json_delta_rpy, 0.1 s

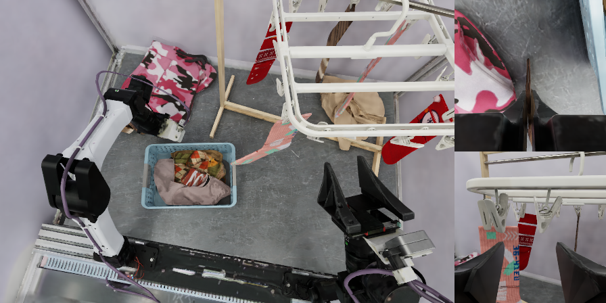R 279 -196 430, 79 32 53, 37 -93 1, 58. L 416 292 57, 4 -27 -96, -98 17 -9, 2. Camera 149 0 858, 28 5 -96, 17 -99 0

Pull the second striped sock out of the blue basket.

{"right": {"grip": 0.68}, "left": {"position": {"x": -2.2, "y": 3.1, "z": 10.6}, "rotation": {"roll": -1.3, "pitch": 0.3, "yaw": 1.2}, "grip": 0.00}}
